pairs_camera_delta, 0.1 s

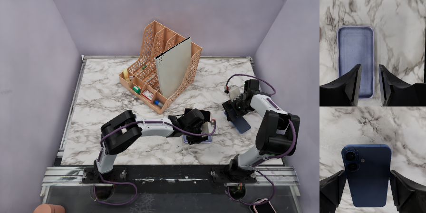R 401 46 1022, -12 19 97, 87 -45 20, 71. L 196 159 950, 72 34 61, 1 87 -49, 29. Camera 958, 1 -50 -87

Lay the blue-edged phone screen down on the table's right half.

R: position x=-6 y=+20 z=+7 rotation rx=-3.2 ry=-1.9 rz=-1.4 grip=-14 | L: position x=+0 y=+0 z=+0 grip=-1
